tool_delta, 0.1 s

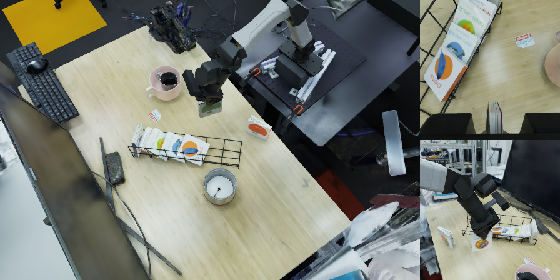R -1 1111 711, -45 88 -15, -33 -1 94, 14. Camera 1245, 0 89 45, 100 0 0

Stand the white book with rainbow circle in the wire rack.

R523479473515508472486
